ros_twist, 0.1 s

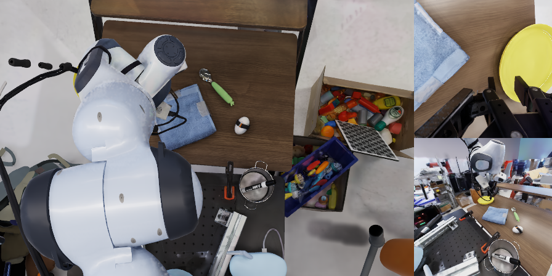R 553 163 111, 6 38 -92, 17 91 38, 30. Camera 209 -75 1169, 20 3 -98, 8 -100 -1

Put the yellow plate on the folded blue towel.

twist: {linear: {x: 0.008, y: 0.012, z: -0.020}, angular: {x: 0.00, y: 0.00, z: 0.00}}
gripper: {position: 0.030}
